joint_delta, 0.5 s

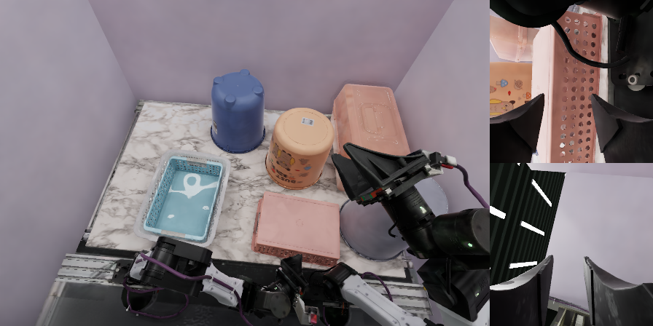R joints 39 39 86 -30 4 88, 124 -172 584, 78 55 28, 23 16 -96, 38. L joints -101 120 56 41 -43 51, 50 -185 75, 55 -79 -28, -46 -1 -89, 62. Camera -137 -14 939, 54 3 -84, 8 -100 2

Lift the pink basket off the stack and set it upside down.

R500500500500500500499 L473455514396469470501
